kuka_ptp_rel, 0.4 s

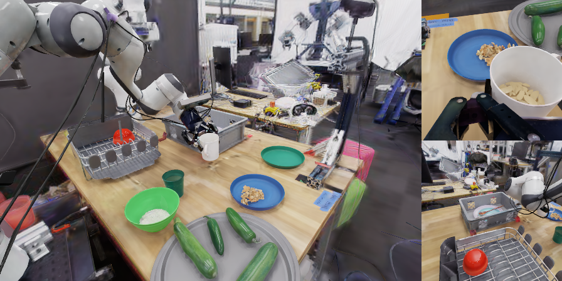R joints 21 50 6 -82 -55 94 -40, 637 77 139, 2 -85 -53, -100 0 -4, 71. Camera 235 -523 502, 51 75 -43, 81 -58 -5

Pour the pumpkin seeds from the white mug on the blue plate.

PTP_REL {A1 -15.35, A2 -2.11, A3 5.27, A4 1.06, A5 12.06, A6 15.50, A7 -8.05}
GRIP(31.3)
